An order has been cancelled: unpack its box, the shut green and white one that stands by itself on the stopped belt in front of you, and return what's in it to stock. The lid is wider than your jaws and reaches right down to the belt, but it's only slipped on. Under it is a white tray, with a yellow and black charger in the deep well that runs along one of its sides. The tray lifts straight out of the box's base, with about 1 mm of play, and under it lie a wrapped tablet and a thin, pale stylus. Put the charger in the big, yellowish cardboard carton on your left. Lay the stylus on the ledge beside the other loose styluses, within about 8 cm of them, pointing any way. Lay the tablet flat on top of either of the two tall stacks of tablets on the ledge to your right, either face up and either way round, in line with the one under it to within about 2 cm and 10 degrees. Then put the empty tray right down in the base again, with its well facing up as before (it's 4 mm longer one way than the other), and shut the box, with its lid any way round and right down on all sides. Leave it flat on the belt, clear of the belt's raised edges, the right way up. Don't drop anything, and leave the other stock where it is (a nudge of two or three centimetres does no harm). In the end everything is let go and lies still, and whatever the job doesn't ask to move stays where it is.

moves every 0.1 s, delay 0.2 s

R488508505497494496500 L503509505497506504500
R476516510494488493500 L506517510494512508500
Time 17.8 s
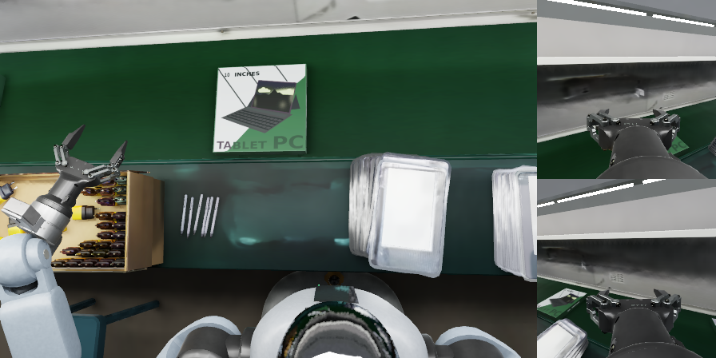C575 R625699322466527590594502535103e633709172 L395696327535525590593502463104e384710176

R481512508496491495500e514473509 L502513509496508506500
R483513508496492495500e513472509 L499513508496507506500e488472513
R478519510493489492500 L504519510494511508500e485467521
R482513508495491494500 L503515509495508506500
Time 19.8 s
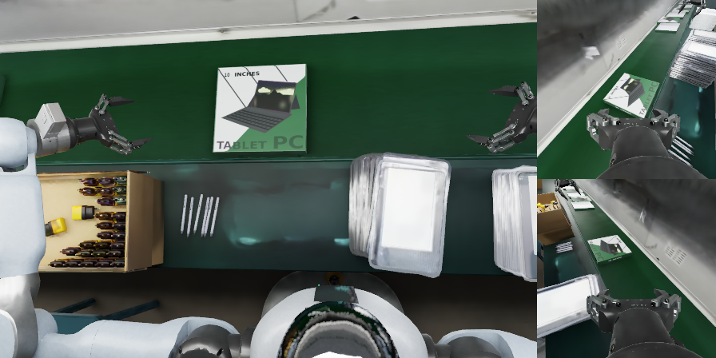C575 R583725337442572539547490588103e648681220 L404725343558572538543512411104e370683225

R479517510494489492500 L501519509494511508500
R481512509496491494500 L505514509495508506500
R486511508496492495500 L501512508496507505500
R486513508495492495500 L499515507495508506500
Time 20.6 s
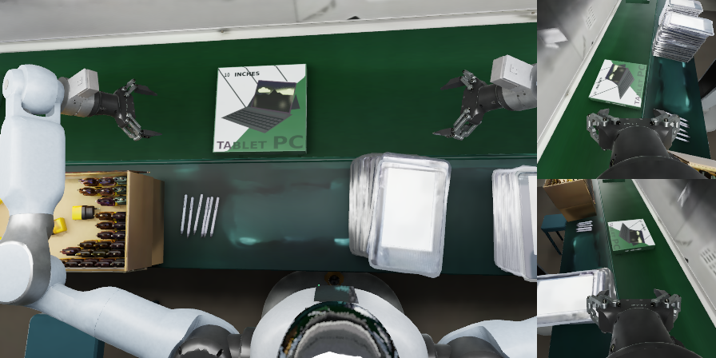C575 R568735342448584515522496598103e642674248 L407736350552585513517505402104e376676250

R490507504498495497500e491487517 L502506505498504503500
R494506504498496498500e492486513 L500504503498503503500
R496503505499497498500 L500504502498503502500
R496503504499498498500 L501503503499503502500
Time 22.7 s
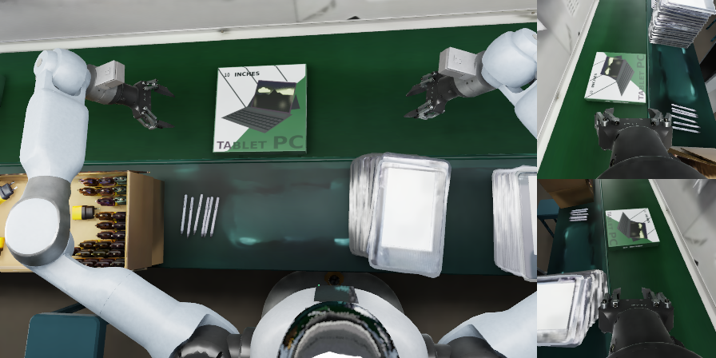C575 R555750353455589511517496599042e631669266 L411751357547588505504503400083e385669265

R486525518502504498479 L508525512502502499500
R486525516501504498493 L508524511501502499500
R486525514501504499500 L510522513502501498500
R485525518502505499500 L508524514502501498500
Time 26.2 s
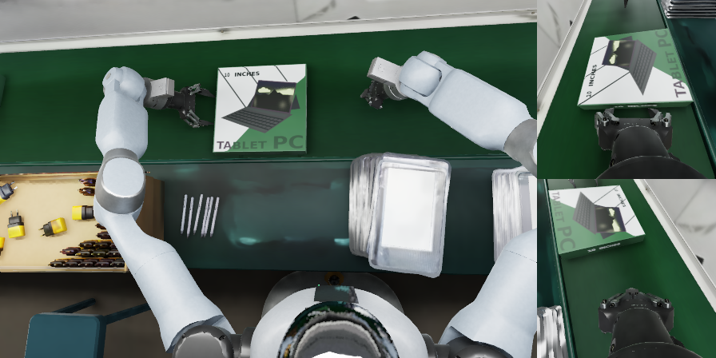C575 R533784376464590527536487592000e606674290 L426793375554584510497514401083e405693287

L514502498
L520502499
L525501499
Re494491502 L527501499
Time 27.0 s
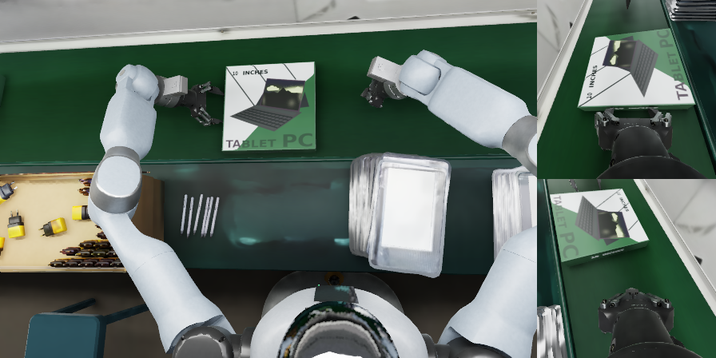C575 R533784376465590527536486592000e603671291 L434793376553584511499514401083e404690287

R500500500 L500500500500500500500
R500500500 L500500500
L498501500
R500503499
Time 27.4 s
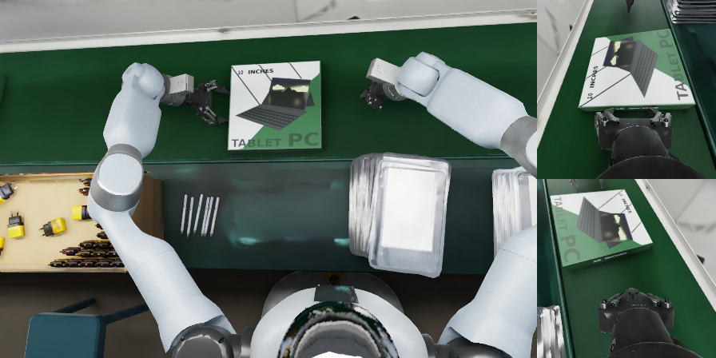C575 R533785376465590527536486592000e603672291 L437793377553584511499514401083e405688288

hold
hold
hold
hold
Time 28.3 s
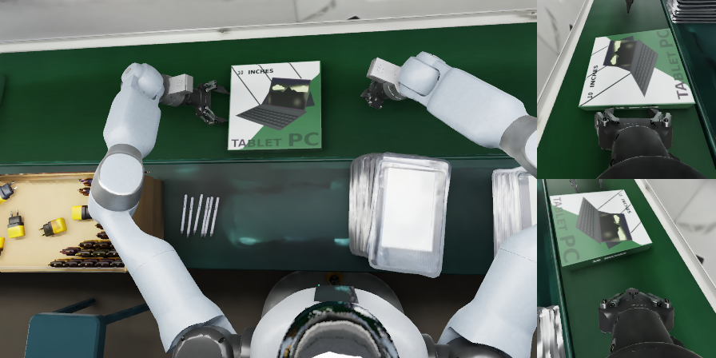C575 R533785377465589527536486592000e603672292 L437793377553584511499514401083e405688288

R496515498 L514498501
R497515499 L518498501
R497515498 L522497500
R498509499 L524497500
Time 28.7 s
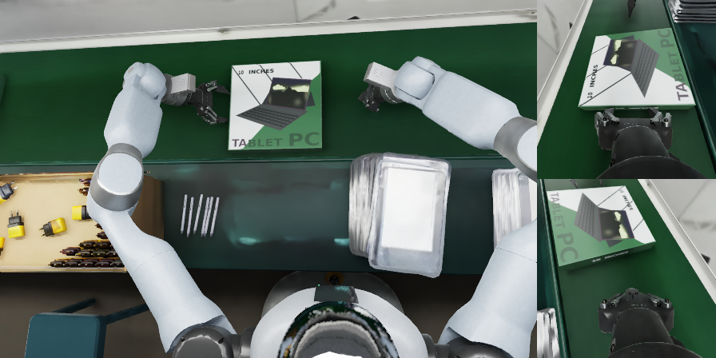C575 R531790376465589527536486592000e601674293 L438793377551585512500514401083e406687288

R499504499e496497502 L523498499
Re496495502 L521498500
L521498499
L523498499
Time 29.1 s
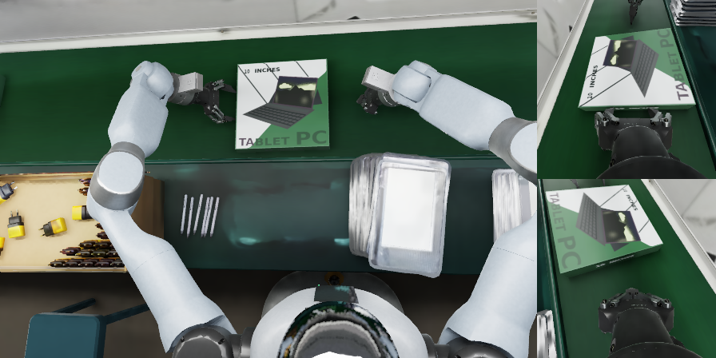C575 R531793376464589527536487592000e600676294 L443793377552585512500514401083e406686289

L523498499
L523498499
L523498499
L523498498
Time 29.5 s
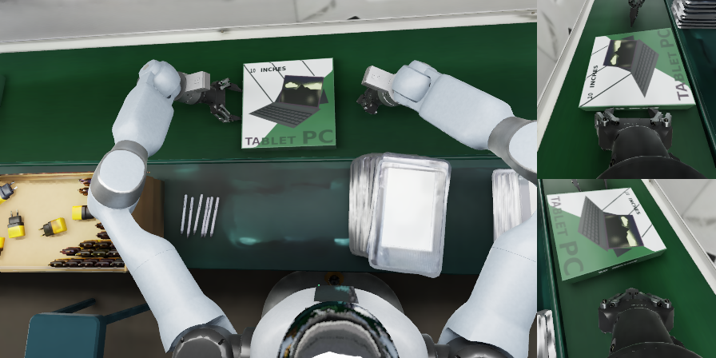C575 R531793376465590527536486592000e599675294 L447793378551585512500514401083e407685289

L523498498
L500500500500500500500
L500500500
hold
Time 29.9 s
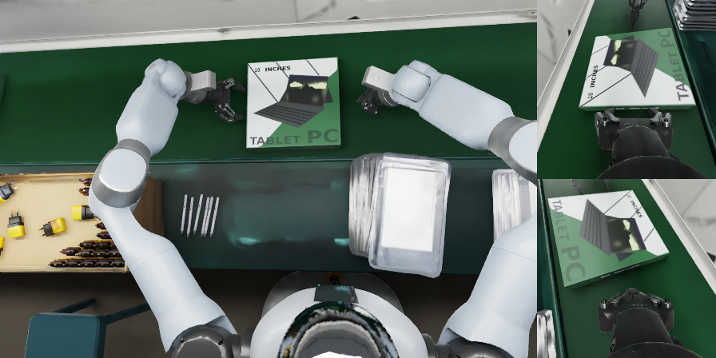C575 R531793376465590527536486592000e599675294 L451793378551585512500514401083e408685290

hold
hold
R491499501 L499500500
R485499501 L499501499
R483499501500499500500 L498501498500500499500
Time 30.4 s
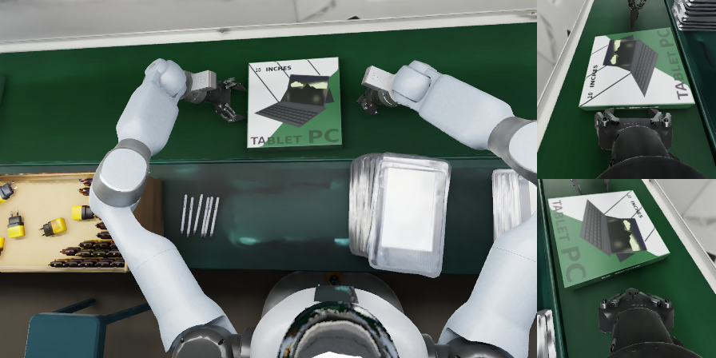C575 R530793376465590527536486592000e599675294 L451793378551585512500514401083e408685290

R491500501 L498501498
R493500501 L498501498
R493500501500499500500 L499500499
R491500500 L498499499500500499500
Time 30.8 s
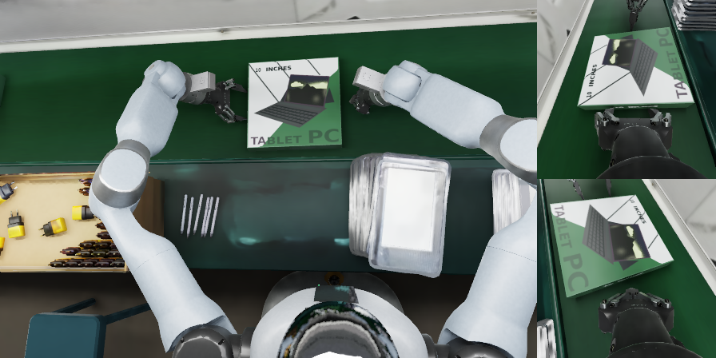C575 R525793376464590527535486593000e596675295 L450793377552585512500514401083e407685290

R492500501 L498500499
R492500501 L498500499
R493500501 L498500499501500499500
R495499500e493496503
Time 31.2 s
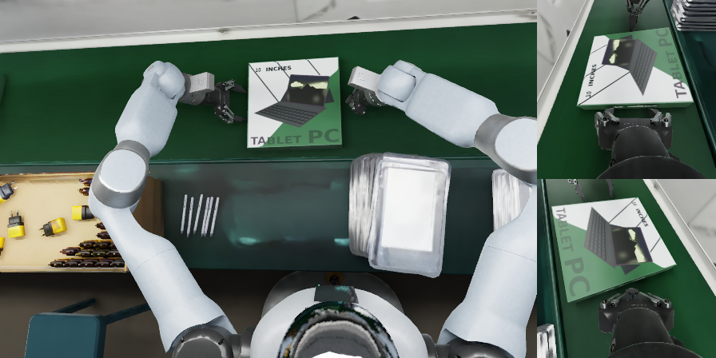C575 R522793376464589526534486593000e594675296 L450794377552584511500514401083e407686289

R497500500e495496502
hold
hold
hold
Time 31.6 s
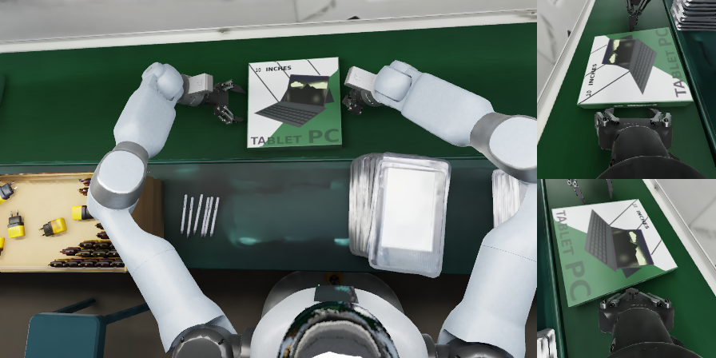C575 R520793376464589526534486593000e593675297 L449794377553584512500514401083e406686289

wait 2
R497500500500499499500 L502500500
R495500501 L504500499
R490500499 L508500498
R488499498 L512499498499501500500
R489499498 L510500499499501500506
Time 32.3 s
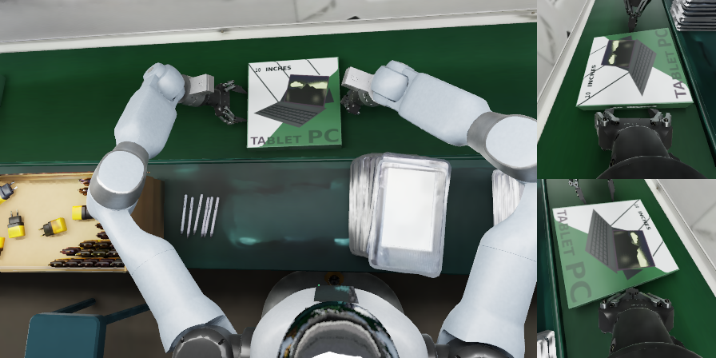C575 R519793376465590526533486593000e591675297 L451794377553584512500514401083e406686289

R490499497 L509500499499501499506
R490499497 L510501499500501499514
R490499497 L511502501501501499511
R490493497 L510495500500501499508
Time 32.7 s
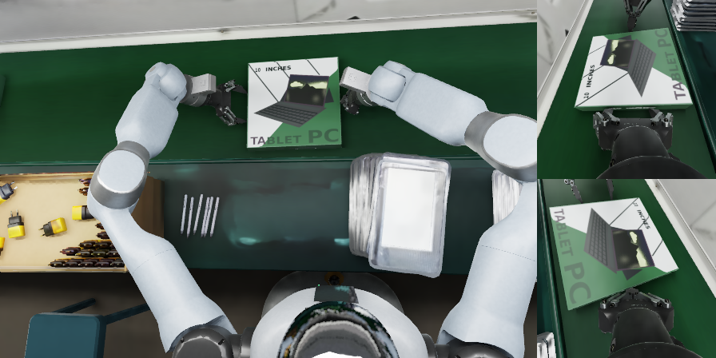C575 R519793377466590527534485593000e591675297 L451794376552585511500513401089e407685289

R490487497 L509488498
R490478497 L510479499
R490472498 L509475499
R490469497 L509472499
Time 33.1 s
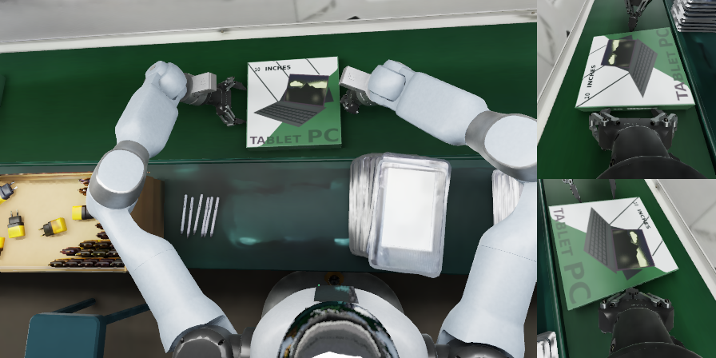C575 R519791376467590527534485593000e591673297 L451792377552585512500514401098e406684289

R490469497 L509471498
R490480497e498484498 L509481498
R489491497e496491500 L509492498
R490498495 L509499497
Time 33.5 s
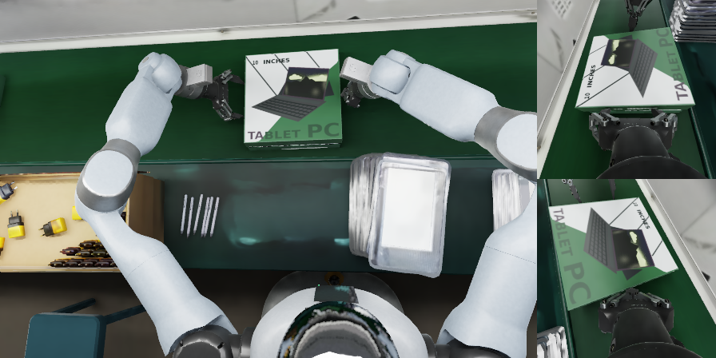C575 R519782377467590527534485593000e593668296 L452783377552585512500514401098e404679287

R489497496 L508499498
R489497496 L508499498
R489497497 L509499498
R489497497 L509498498
R489497497 L508498498
R489497497 L508499498
R489497497 L509499498
R489497497 L509498498
R489497497 L509498498
R489497497 L509499498
R504497497 L523499497
R519497497500498502500 L538499496
R529498496 L548497496500501498500
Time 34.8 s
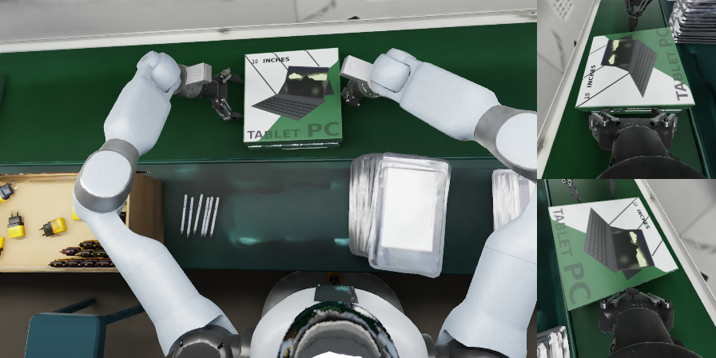C575 R520780377466590527534485593000e593665295 L452782377552585512501514401098e404678287

R529498497500498501500 L549496495
R528497498500497502500 L547497495500500499500
R528498498500497502500 L547497496
R529498499501498501500 L549495496
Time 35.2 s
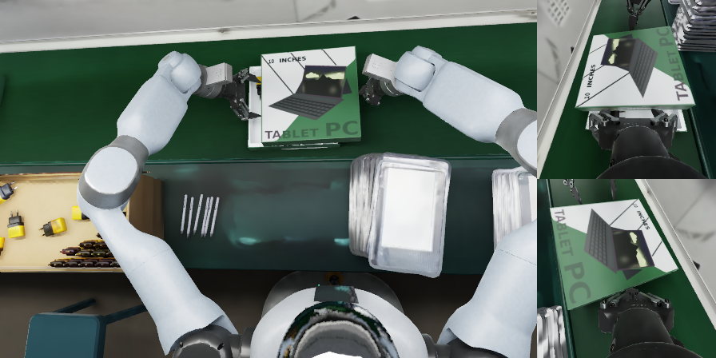C575 R533780377466590527533485593000e599664292 L465782376551585512502513401098e407677289

R529497499 L548495495500500498500
R528497499501498501500 L547496494
R528498499502498501500 L547496494
R529498499 L548496494500500498500
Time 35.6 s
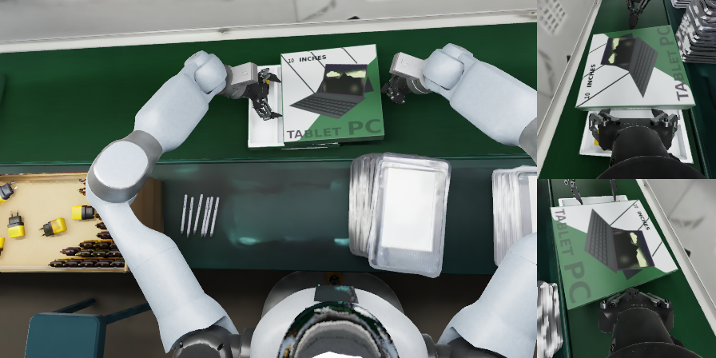C575 R548781377466590527531483594000e606664288 L480783376551585513503514401099e412676292

R529497499501498501500 L548497493
R528497499502498501500 L547497493
R528498500502498501500 L547496494
R528498500502498501500 L547497493500500498500
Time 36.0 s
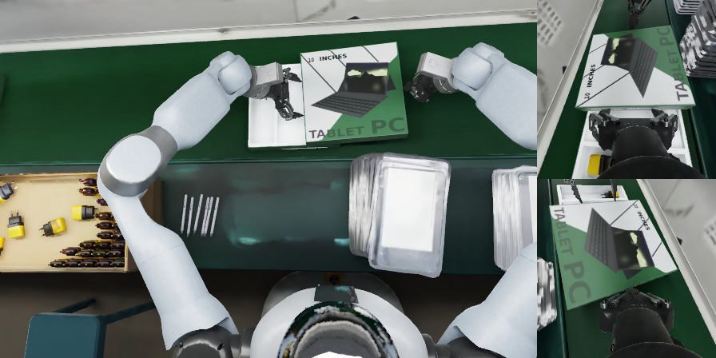C575 R561781378466590529529481594000e611664285 L493783376551585514505514401099e417675295

R528498501 L547497493e517506507
R528499499501498501500 L548497492
R529499500502498501500 L548496492500501498500
R527499501502498501500 L546498492
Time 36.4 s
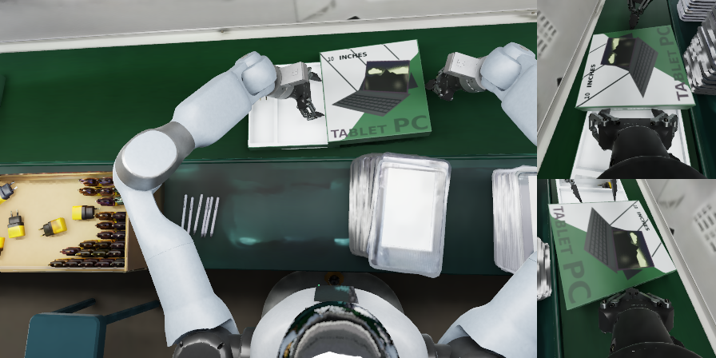C575 R577781379466589531528478594000e617665281 L510783375551585516506514401099e424677298

R525501501 L544500492500500498500
R512500501e506508496 L531500493
R505505500501498501500e505509498 L524503494
R500509501 L520509495
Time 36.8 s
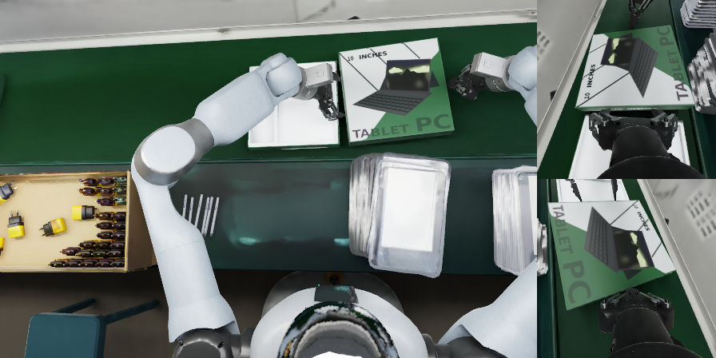C575 R589782379466588532526476593000e620667279 L522784375550585517508515401099e431679301

R501513501 L520513494
R497512501 L516511495
R494509502 L513509496e505515501
R492503502 L511504496e503512501
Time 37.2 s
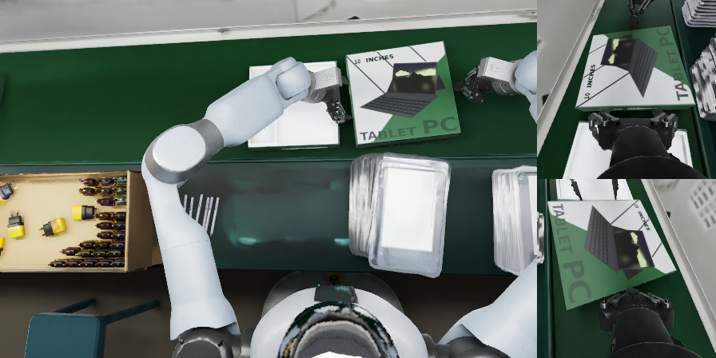C575 R595787379466589532525476594000e621671279 L527788374551585517508515401099e435682302

R492502502 L511503495
R491503503 L510503496
R492505502 L511505496
R493505502 L512504496
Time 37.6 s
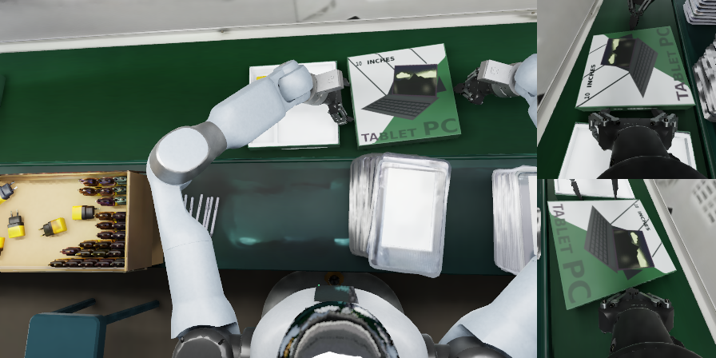C575 R596789379466588532526476594000e620673279 L528791374551584517508515401099e435686302

R492504502 L511504496
R491502502 L510503496
R490499502 L509501496
R490498502 L509499496
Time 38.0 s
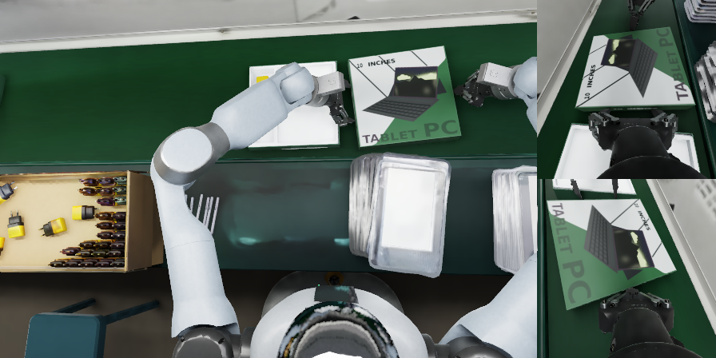C575 R597793379466589532526476594000e620675280 L529794374551584517508515401099e436687302

R490498502 L509499496
R490497502 L509499496
R491497502 L509499496
R491498501 L509499496
R491498501 L509499495
R491498501 L509499495
R491498501 L509499495
R491498501 L509499495
R491498501 L509499495
R491498501 L509499495
R491498501 L509499495
R498497501 L502498498
R506497501 L496498501499500499500
R509479501501501501500 L492485501
R512464501500503500500 L490472501
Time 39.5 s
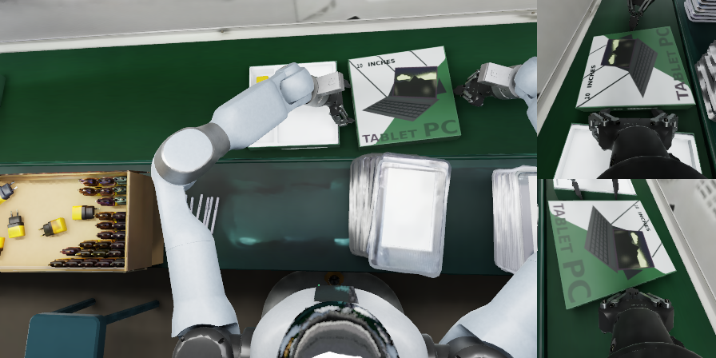C575 R596792379465588532525476594000e620675280 L529794374552584517508515401099e436687302

R501465499499510501534 L488467497500492500500
R488478496497517502534 L489471489499486499500
R479490490496518503528 L491483480497484498465
R478494492496518503509 L493490481497483498465
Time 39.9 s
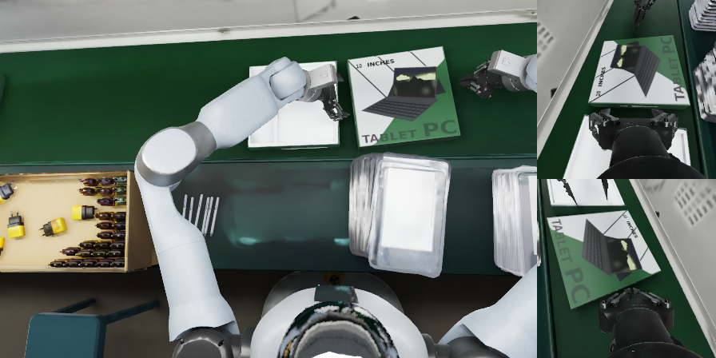C575 R599781381466587535532476592006e622670277 L524785376551584520514515402099e430682301

R480497491496518503500 L493495481497483499474
R480497492496518503500 L492497480497484499492e486492493
R480497492496518503500 L492498481497484499500e489488494
R480497493496518503500 L489497484498483500500
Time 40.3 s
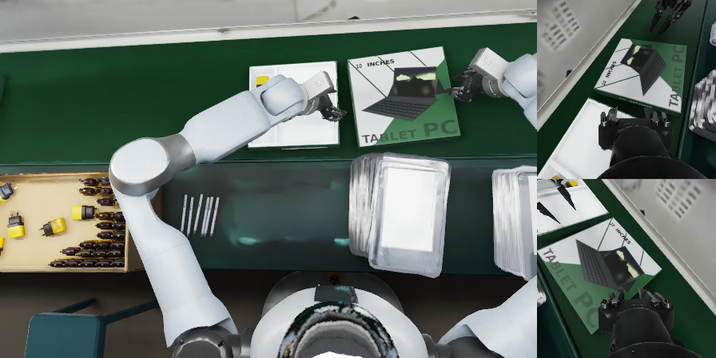C575 R590778378473588538557482581033e625665273 L520780371546584530539512409066e419681296

R481497492496518502500 L489497483498483499500
R481497492496518502500 L491497482497483499500e493491496
R480498491496518503500e492491506 L491498481497483499500e499485498
R481498492496518503500e488487509 L490495485499483500500
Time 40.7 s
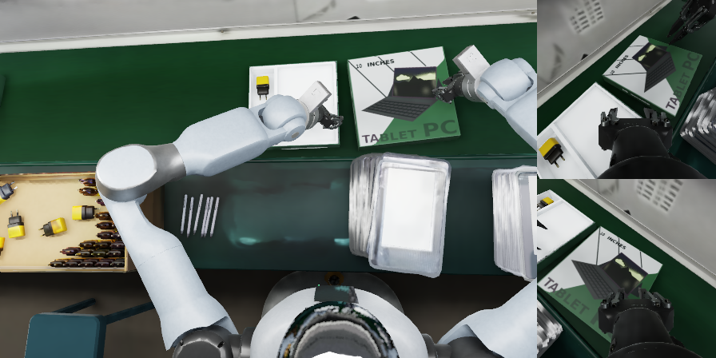C575 R583776376480589541577489562033e626665272 L515778365538584540562509422065e414680293

R483497494496517501500 L489498484498483499500
R483498493495518502500 L490497484497483498500
R481498493496518502500 L490497484497483499500e502493500
R482498493496516502500e481484513 L492497485498484499500e504493502
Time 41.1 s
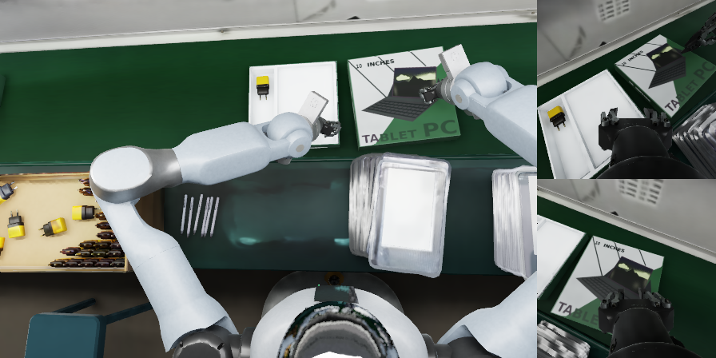C575 R574775373488591540593496536033e621661275 L510777359527585546583505444065e413677293

R488499495498509501500e482480510 L496498490499491500500
R501498499500503499500 L496499490498491500500
R505501499 L494498491498488499500
R504501499e493491502 L496498490499490499500
